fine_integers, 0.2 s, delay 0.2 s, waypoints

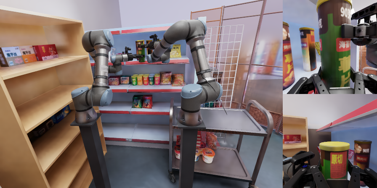R 631 22 162, 42 91 0, 91 -42 0, 68. L 632 8 71, 53 -85 0, -85 -53 0, 68. Camera -821 -194 237, 92 15 -37, 14 -99 -7
63107,2176,16168,-15240,-9718,-15172,6803,63250,784,7110,16062,-8882,16070,6832

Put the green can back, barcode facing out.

63036,2226,16177,-15138,-9794,-15178,4285,63028,1118,7101,16028,-8930,16009,8733
